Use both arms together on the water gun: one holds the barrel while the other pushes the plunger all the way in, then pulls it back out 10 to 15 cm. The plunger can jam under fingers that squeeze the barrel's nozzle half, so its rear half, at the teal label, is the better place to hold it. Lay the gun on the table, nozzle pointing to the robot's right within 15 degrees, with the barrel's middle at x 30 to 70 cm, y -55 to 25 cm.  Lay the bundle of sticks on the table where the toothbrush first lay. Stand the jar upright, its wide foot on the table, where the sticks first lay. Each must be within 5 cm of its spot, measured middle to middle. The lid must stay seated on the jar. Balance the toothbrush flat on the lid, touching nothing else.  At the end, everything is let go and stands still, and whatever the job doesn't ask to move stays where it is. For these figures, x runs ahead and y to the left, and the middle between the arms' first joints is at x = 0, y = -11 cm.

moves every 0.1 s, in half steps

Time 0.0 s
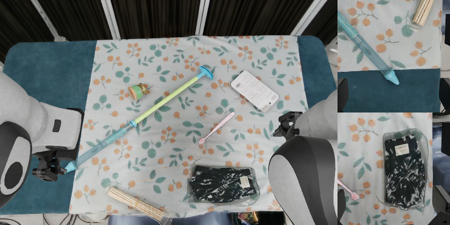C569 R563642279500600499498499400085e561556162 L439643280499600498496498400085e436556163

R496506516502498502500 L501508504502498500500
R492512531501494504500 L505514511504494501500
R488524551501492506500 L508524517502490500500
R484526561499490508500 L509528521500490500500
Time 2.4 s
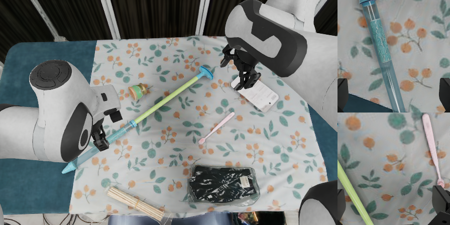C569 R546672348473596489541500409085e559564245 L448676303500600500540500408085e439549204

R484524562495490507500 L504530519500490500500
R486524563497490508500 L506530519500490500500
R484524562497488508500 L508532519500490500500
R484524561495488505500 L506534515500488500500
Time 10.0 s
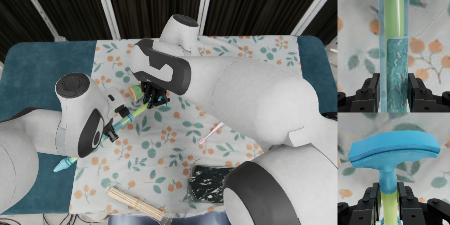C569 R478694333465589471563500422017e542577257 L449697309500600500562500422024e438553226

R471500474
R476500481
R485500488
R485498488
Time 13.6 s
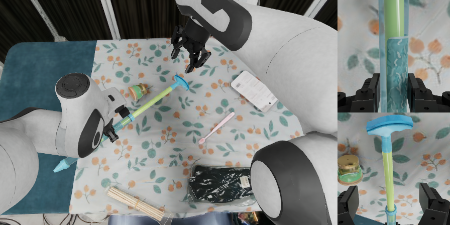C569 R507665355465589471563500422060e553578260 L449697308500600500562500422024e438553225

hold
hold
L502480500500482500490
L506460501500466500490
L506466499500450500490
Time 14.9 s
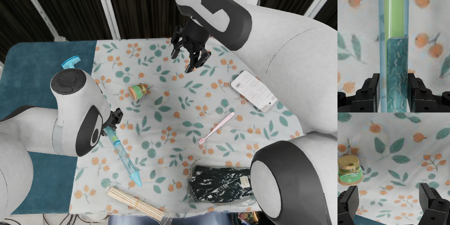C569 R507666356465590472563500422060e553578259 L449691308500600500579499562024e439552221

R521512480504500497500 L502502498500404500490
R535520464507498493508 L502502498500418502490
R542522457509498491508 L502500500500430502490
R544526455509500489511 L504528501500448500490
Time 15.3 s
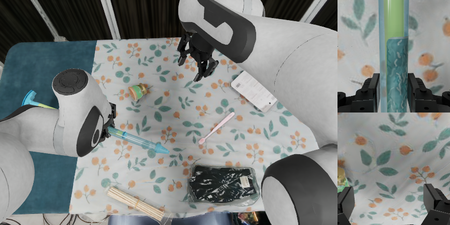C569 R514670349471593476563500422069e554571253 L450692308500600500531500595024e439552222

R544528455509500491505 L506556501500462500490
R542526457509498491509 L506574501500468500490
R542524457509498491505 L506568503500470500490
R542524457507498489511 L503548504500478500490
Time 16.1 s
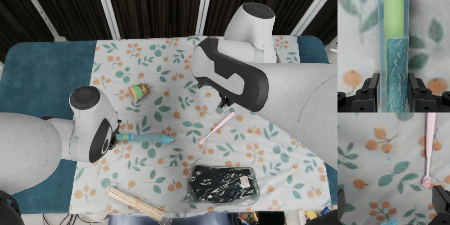C569 R533681333485598487565500424085e556560238 L451712308500600500505500600024e440559238

R541528459509500489500 L500516502
R539532459509500491500 L500512500
R539532459509498491500 L500510500
R537538464509498491500 L500506502500498500535
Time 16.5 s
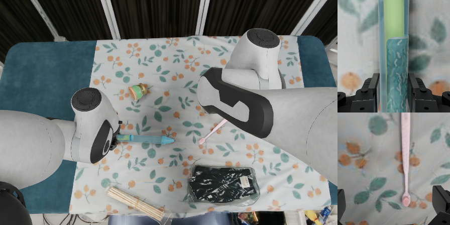C569 R541688325492599493565500424085e557557233 L451713308500600500505500600024e440560240

R537542466509498489500 L498504502500498502535
R523552477509500489500 L500502502500500500535
R512558485509500489500 L500502500500500500527
R502536496505498495500 L500474500500500500523
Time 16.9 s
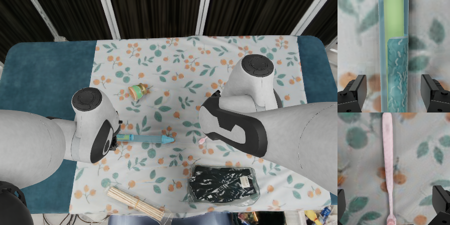C569 R545698320499600499566500425085e557557234 L451713309500600500505500600056e440560239

R502512498 L500450500500500500514
R504490502 L501454496500500500505
R500494498 L501466492498500500509
R499502496 L501478494498500500509
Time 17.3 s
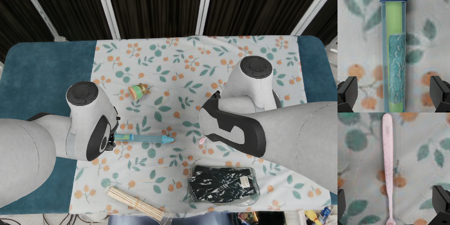C569 R546698321499600500566500425085e556558235 L451705308500600500505500600071e440556233

R499502496 L500466500500500500507
L500468498
L501482496
L502488496
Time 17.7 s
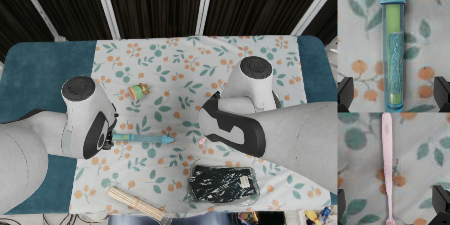C569 R546698321499600500566500425085e556558235 L451699309499600500505500600075e440554228

L502484498
L502484498
L500486498
L500488498
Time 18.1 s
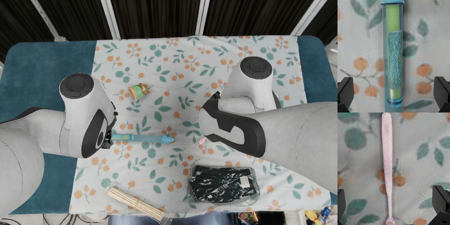C569 R546698320499600500566500425085e556558235 L451696309499600500505500600075e439553225

L500490498
L502496498
hold
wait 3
R500512500 L500502498500532500510
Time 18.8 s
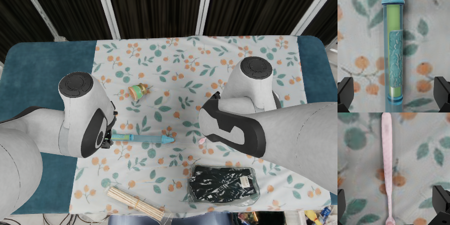C569 R546698320499600500566500425085e556558235 L451695308499600500510500599076e439553224

R500522500 L500500498500564500510
R500538502500500500490 L498500500500586500507
R498544504500500500490 L496500501500600500500
R498540504500500500482 L496500501500604498500
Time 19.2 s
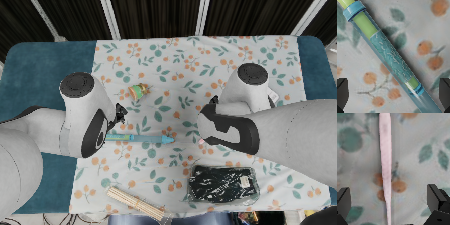C569 R545706320499600499566500425073e556560239 L451695308499600500570500572084e439553224

R498532504500500500489 L496500501500600498500
R499516504500500500492 L498500500500562500500
R499516504500500500489 L498500500500564500500
R499520504500500500489 L500500500500596500500
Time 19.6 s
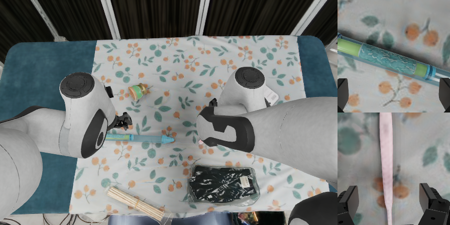C569 R545709320499600499566500425056e555563243 L451695308500600500598500519084e439553224

R500526502500500500481 L496500501500606498500
R499524504500500500489 L496500501500604500500
R499510504500500500492 L500500500500564500500
R499506504500500500493 L500500500500564500500
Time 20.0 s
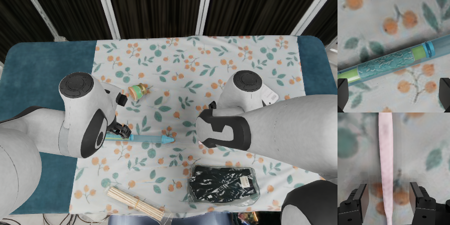C569 R545713320499600499566500425040e555564245 L451695308500600500590500457084e439553224

R500508502500500500493 L498500500500594500500
R500512502500500500495 L496500501500590500500
R500512502 L496500501500578500500
R499508504 L509496473498552504500
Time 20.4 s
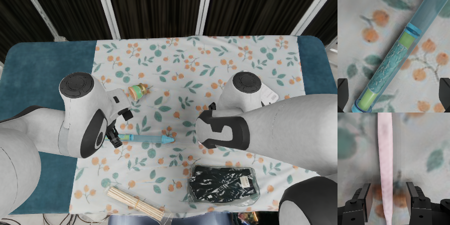C569 R545715320499600500566500425034e555565246 L452695308500600500548500412084e439553223

R499506504 L523494448495530507500
R499506504 L529488431495526511500
R500508502 L528486435497526512500
R500508502 L524492439497526512500
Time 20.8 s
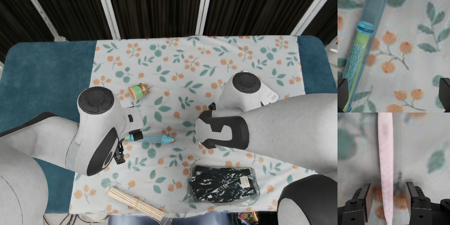C569 R545715320499600499566500425034e555566247 L458693295492600497529499404084e441550215

R500506502 L526494437498526512500
R500504502 L526496437498526514500
R500504502 L526496437500526514500
R500504502 L526500439500526512500
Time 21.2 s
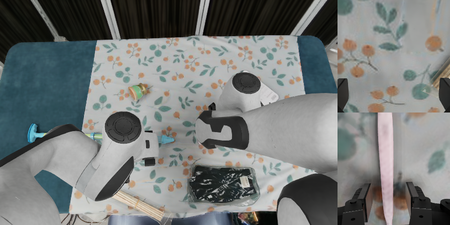C569 R545715320499600500566500425034e555566247 L464693282482598498508499400084e443549206

R500504502 L526502437500526512500
R500504502 L524502437500526512500
R502504502 L526504439502526512500
R502504502 L526508439502526512500
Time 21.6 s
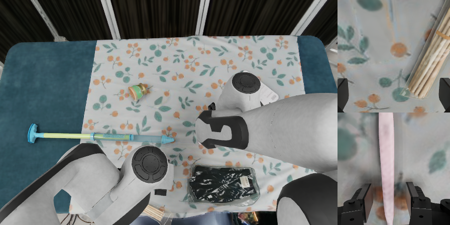C569 R545716320499600500566500425034e555566247 L470694268474597503488499401084e445549197

R502504502 L526510439502526512500
R502504502 L525510447503522510500
R502504502 L520508456505518511500
R502504502 L512508465503516508500
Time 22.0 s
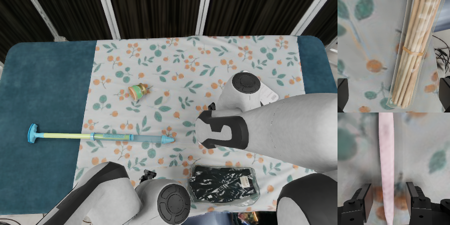C569 R545716320499600500566500425034e555566247 L475696257468594509472499404084e446549193

R502504502 L506504483503508504500
R502504502 L506502487502506502500
R502504502 L506502487501508504500
R502504502 L508504481503508504500
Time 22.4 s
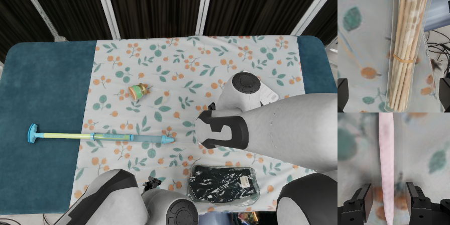C569 R545716320499600500566500425034e555566247 L477697254466593512466499406084e446549191

R502504502 L506504485504506502500
R502504502 L503502488502506502500
R502504502 L503502488502506502500
R502504502 L505502489502506502500
